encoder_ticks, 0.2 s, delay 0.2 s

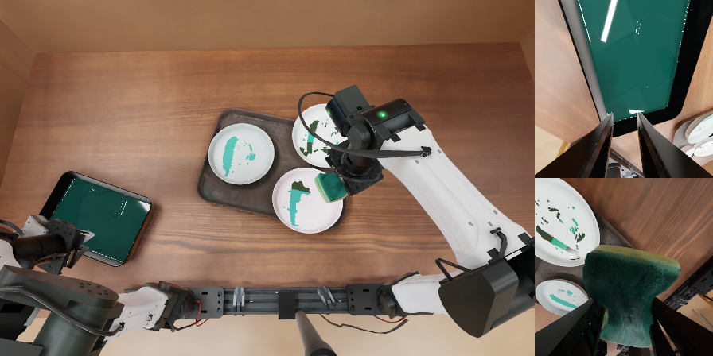R joints 23 93 81 -78 0 85, 262 -134 164, -1 0 -100, -88 -48 1, 47. L joints 66 90 60 -61 15 2, 143 468 90, 22 -13 -97, 87 -41 26, 32. Camera 61 32 794, 31 1 -95, -2 -100 -1
2314,3105,2969,1158,2053,3012,47,2804,3075,2727,1352,2216,2074,32

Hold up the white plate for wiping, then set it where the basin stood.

2314,3105,2969,1158,2053,3012,37,2681,2972,2654,1350,2216,1969,32
